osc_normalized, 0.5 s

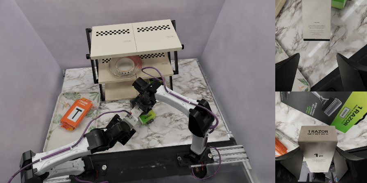R 281 -12 132, 18 19 -97, -68 -69 -26, 55. L 163 96 153, 64 -34 -69, -67 -68 -28, 78. Camera -140 20 962, 55 -4 -83, -10 -99 -2

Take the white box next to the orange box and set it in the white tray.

[0.003, -0.004, -0.001, 0.000, 0.000, -0.001, -0.08, 0.271, -0.225, -0.135, 0.002, 0.005, -0.004, -0.89]
